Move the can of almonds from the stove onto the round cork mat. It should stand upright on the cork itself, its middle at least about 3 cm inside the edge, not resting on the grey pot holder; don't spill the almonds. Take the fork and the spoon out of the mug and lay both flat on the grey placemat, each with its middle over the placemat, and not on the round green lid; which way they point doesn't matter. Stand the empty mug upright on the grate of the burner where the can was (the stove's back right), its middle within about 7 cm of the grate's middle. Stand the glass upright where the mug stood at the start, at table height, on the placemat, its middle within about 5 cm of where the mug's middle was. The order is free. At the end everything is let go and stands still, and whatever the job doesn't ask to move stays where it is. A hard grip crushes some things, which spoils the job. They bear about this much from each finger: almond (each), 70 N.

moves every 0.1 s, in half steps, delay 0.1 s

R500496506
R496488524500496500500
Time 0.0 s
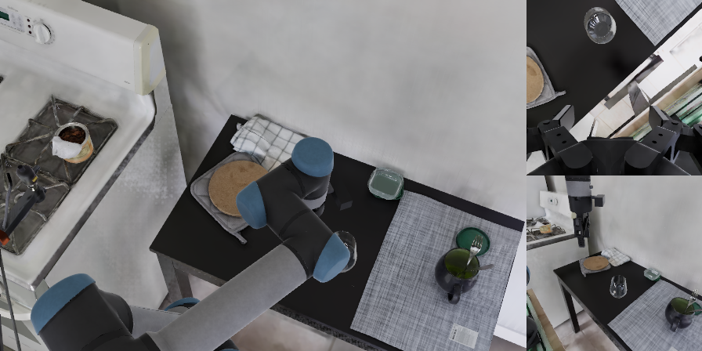C557 R520823425497600501537501407085

R493474553500492500500
R483460591500488500500
R469446630498484499500
R447438671498480499500
R418434711498474499500
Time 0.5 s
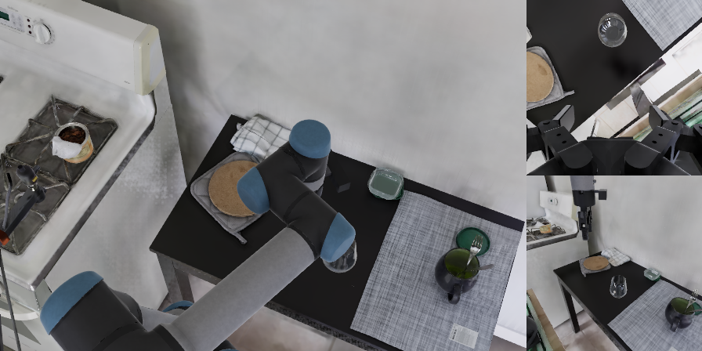C557 R518818435498600501541502409085

R379438744498470499500
R393456696498476499500
R356464713498474499500
R310476724498474499500
R338486679498478499500
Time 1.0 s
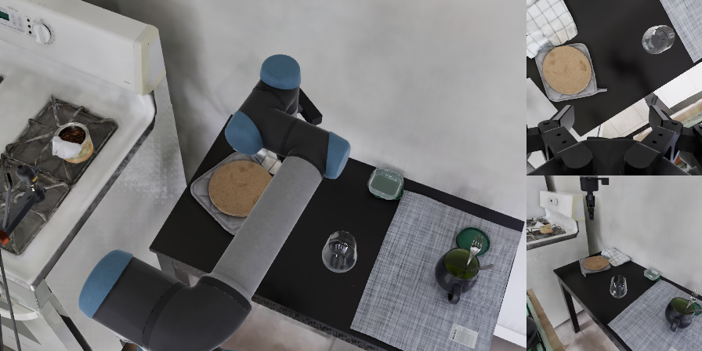C557 R501809470498600500554501416085

R284496693498476499500
R331504639498482499500
R273514652498478499500
R321514611498484499500
R255528622498478499500
